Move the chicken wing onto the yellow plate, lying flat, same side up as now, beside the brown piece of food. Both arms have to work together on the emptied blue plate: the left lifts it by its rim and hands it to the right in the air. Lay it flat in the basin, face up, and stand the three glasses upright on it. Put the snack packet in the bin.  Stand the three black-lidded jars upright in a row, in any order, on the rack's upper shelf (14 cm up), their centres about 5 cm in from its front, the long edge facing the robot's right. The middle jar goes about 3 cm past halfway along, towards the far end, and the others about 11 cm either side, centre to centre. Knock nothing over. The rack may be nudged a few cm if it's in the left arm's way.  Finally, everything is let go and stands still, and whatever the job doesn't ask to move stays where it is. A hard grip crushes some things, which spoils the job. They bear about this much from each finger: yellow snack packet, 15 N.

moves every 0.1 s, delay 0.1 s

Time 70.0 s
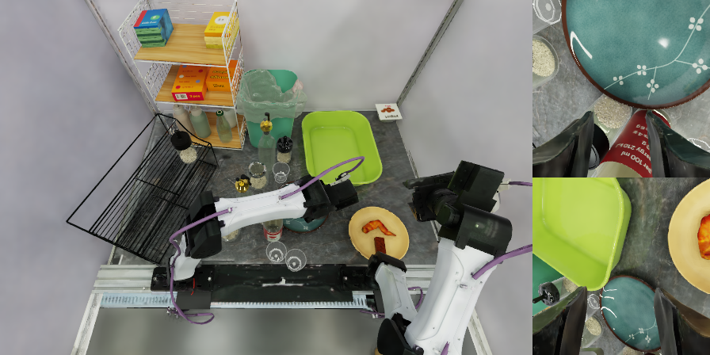C560 R590645321528572564523559423050 L527682328512585551549539422039

R496478503507494497500 L516517483503504508500
R495482503506494497500 L514515485503504508500
R495484503506494497500 L516513485504504507500
R495484503506494497500 L512511488504503507500
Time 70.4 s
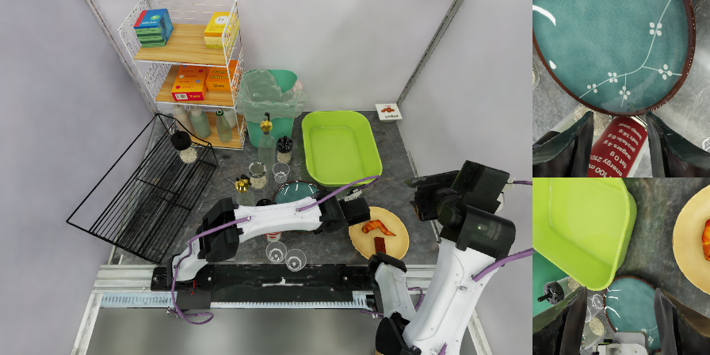C560 R591643321528571565524560424050 L533688323511586549543541419039

R495484503506494497500 L507510490504502507500
R496485503505495497500 L505506494504502506500
R497488503504497498500 L505504495505501505500
R499493502503499499500 L504504495505501505500
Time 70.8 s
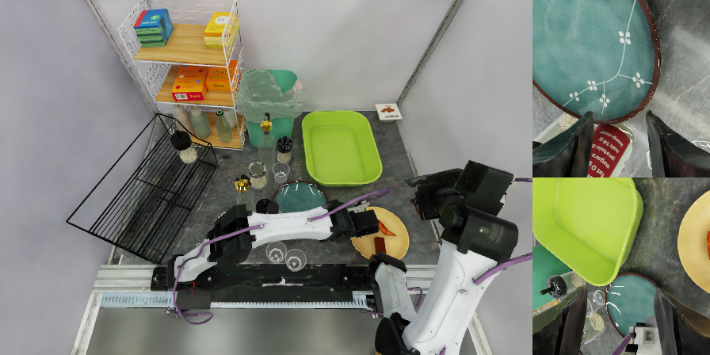C560 R590640321527568568528562427050 L537693318509587549538542417039

R500497502 L503503495505501506500
R500499502 L501501497505501505500
R500499502 L500501499505501505500
R501500502 L499501499505501505500
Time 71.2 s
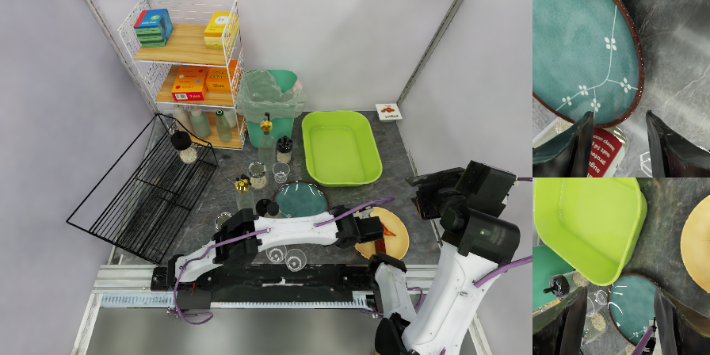C560 R589639321527567569528563428050 L539695316509587549535543417039

L501502498505501505500
L501502498505501505500
L499501499505501504500
L497498500505500504500
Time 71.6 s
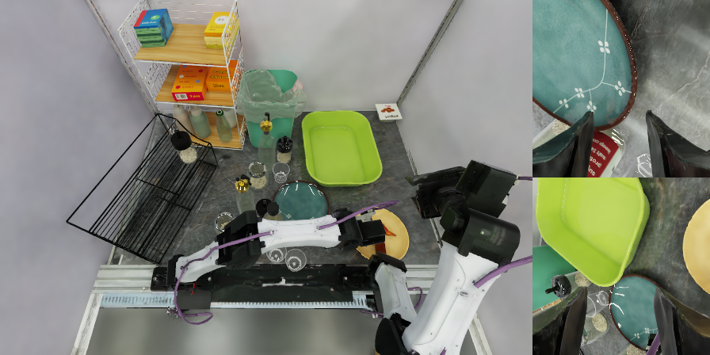C560 R590639322527566570529563428050 L540697315508587549534544417039

L496496502505500503500
L496496503505500503500
L497496502505500503500
L497497502504500503500
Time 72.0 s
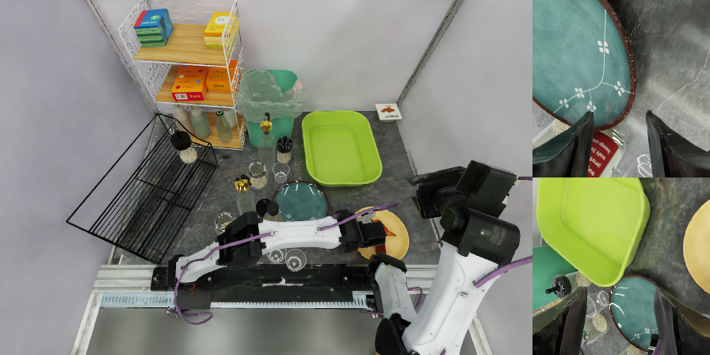C560 R590639322527566570529564428050 L540697315507586551533546418039

L498498501503500502500
hold
hold
hold
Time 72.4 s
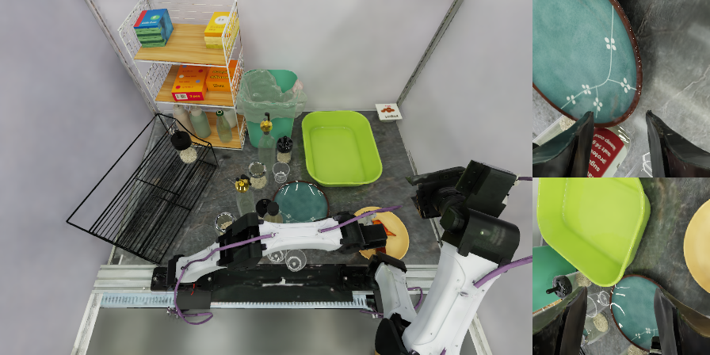C560 R589639322527566570528564428050 L540696315506584553532549419039

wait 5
L502509496
L504519493
L501526499
L498530505
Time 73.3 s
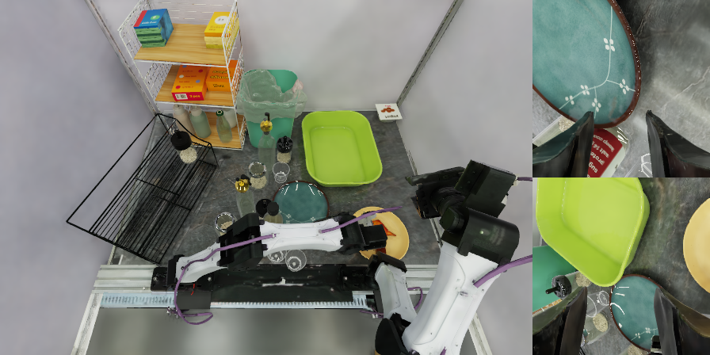C560 R589639322527567569528563428050 L540698315506584553532549419039

L496525508
L498518512
L500513514
L498513515
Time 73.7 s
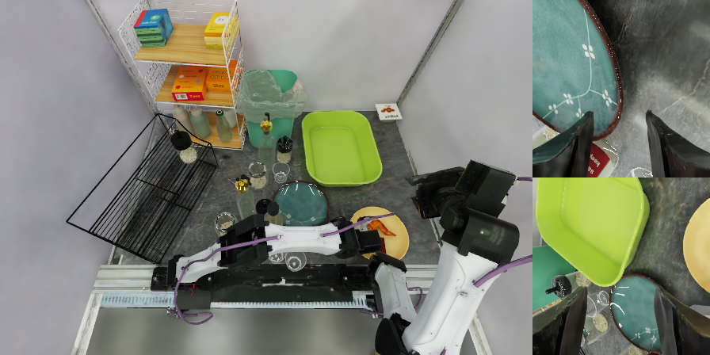C560 R589639322527567569528563428050 L539706315505584553532549419039

L497510515
L498506512
L499504510
L500503509
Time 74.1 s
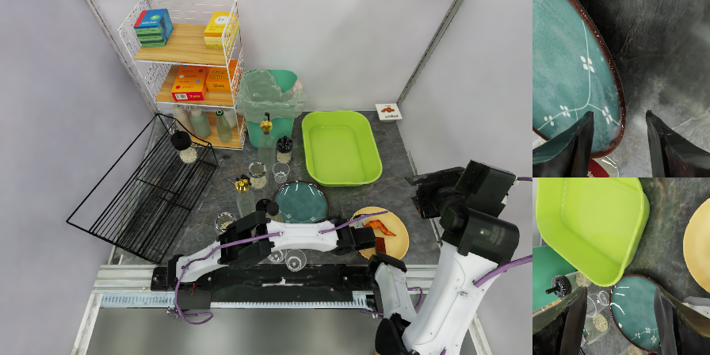C560 R589639322527567569528563428050 L538709318504584554533550419039

L499503510
L497504510
L497502509
L498500507
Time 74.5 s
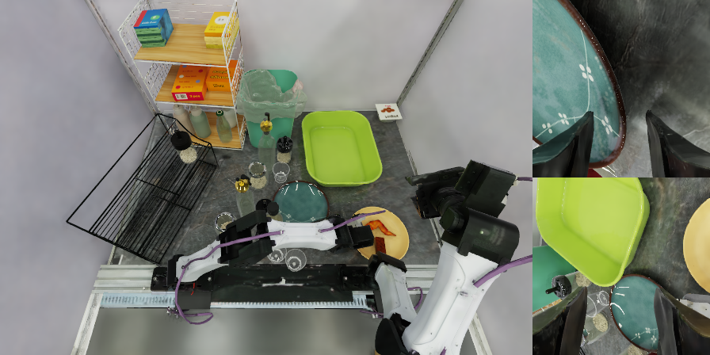C560 R589639322527567569528563428050 L537711319505584554532550419038

L498498506
L498498506
L498498506
L498498505
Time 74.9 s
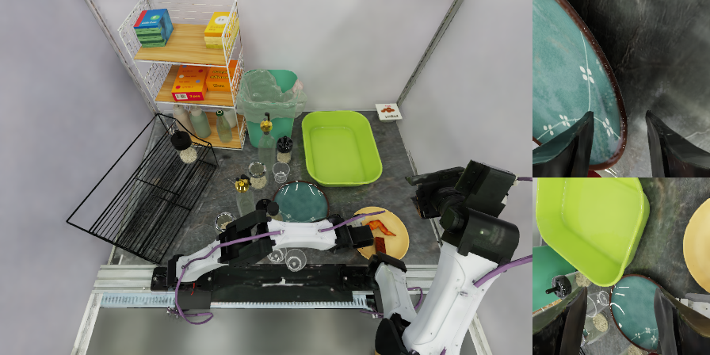C560 R589639322527567569528563428050 L538711319505584554532550419038

L498498505
L498498504
L499498501
L500499498
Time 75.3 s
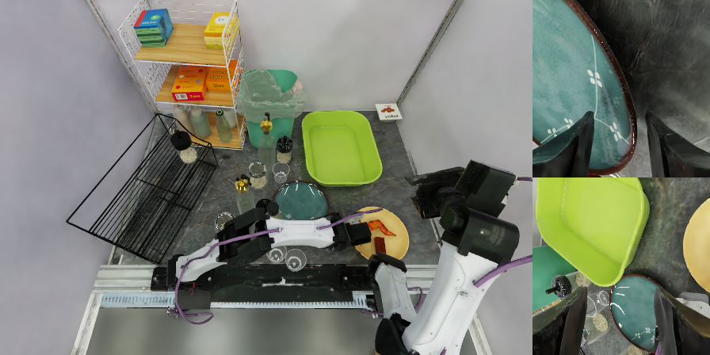C560 R589639322527567569528563428050 L537711321506584554532550419038

L501499496
L501499496
L501501496499500500484
L501504496499500500484
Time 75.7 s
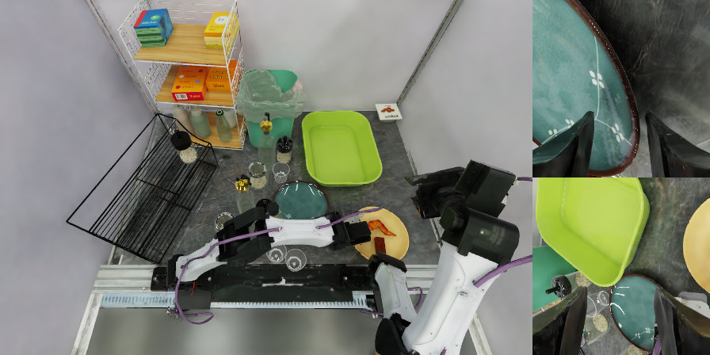C560 R590639322527567569528563428050 L537711322506584553532549419034

L501503496499500500466
L501502498500500500476
L501501498500500500483
L502502497499499500483
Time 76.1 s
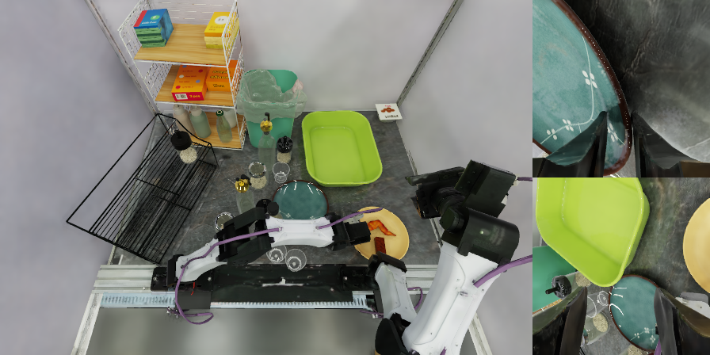C560 R590639322527567569528563428050 L537712321505584553531549419017

L502502497499499499483
L504493492501503499490
L506484488502507499490
L507477485503511498490
L509472481503513498490
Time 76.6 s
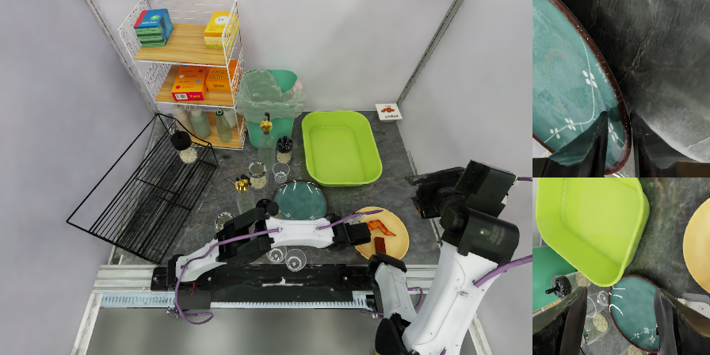C560 R590639322527567569528563428050 L537711321506583555528552419015

L511469481502513496487
L514469483501513496490
L515462486502510496491
L517454490502508496493
